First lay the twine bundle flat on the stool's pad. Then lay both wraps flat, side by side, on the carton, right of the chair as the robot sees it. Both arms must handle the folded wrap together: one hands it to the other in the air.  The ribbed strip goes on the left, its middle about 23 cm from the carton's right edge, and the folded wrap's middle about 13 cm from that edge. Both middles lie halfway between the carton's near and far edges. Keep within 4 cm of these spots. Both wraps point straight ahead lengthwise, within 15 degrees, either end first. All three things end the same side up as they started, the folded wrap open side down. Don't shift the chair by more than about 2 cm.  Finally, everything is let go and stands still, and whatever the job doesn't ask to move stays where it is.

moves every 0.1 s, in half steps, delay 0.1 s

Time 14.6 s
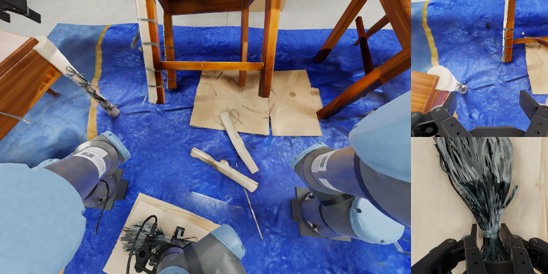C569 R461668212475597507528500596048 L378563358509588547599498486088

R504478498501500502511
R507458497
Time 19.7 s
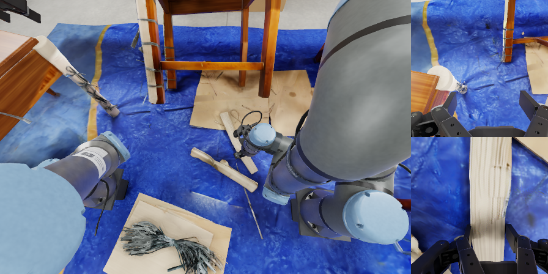C569 R538701303497600507591500542052 L378563358509588547599498486088

hold
hold
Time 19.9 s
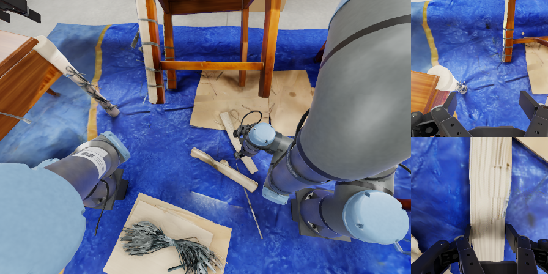C569 R538701303497600507591500542052 L378563358509588547599498486088

hold
R500488500 L509512496500506500500
R500476500 L519526493502512499500
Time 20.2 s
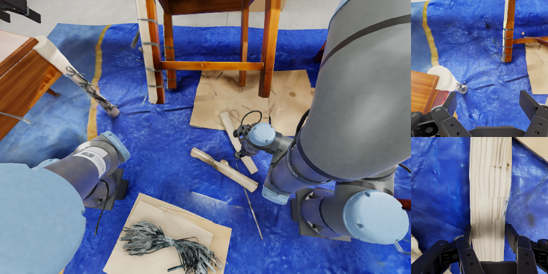C569 R538701303497600507591500542052 L378564358509588547599498485088

R502458499 L532546488502520499500
R504450498 L537556485504526500500
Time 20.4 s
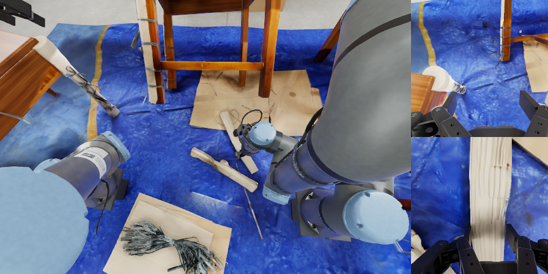C569 R538698303497600507591500542052 L381567357512588547598497480088

R513438499501502502490 L550572479504534500500
R521432502501504502490 L558584478506538499500
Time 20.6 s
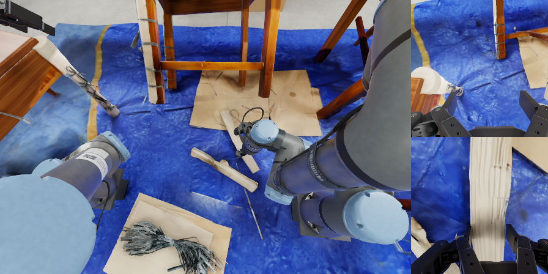C569 R538693302497600507591500542052 L385573355516587547595498470088

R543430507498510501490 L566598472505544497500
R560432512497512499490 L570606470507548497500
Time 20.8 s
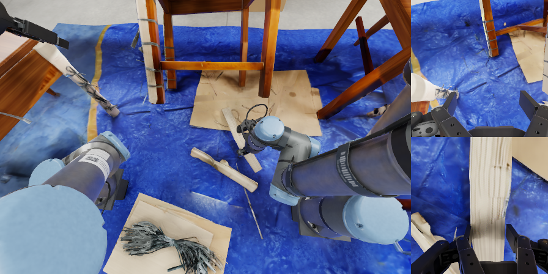C569 R541686303497600507592500540046 L391582353523586545591498458088

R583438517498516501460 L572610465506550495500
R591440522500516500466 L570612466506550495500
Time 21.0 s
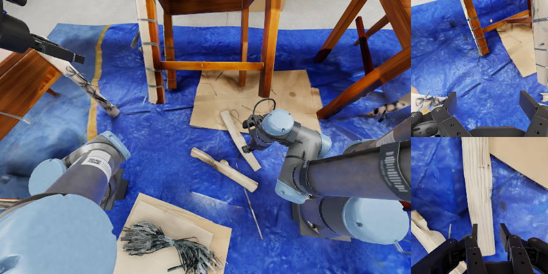C569 R548680304498600506593500536019 L397592350531585543583498444088

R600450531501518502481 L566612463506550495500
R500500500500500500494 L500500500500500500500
